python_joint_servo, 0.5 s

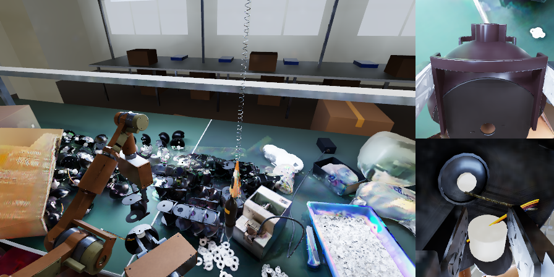R joints 154 -99 -140 -85 -24 40 -123, 581 196 180, 72 69 -9, -68 72 12, 21. L joints -1 96 -92 -58 -9 129 13, 757 263 173, -13 -4 -99, -64 -76 12, 58. Base. Camera 248 -1 713, 86 2 -52, 2 -100 -1
right.servo_j([2.687, -1.724, -2.436, -1.486, -0.424, 0.698, -2.146])
right.gripper.move(0.021)
left.servo_j([-0.016, 1.683, -1.601, -1.008, -0.160, 2.246, 0.235])
left.gripper.move(0.058)
base.move(0.000, 0.000, 0.000)

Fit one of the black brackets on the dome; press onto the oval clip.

right.servo_j([2.660, -1.745, -2.387, -1.472, -0.424, 0.667, -2.198])
right.gripper.move(0.000)
left.servo_j([-0.039, 1.776, -1.723, -0.993, -0.027, 2.326, -0.420])
left.gripper.move(0.047)
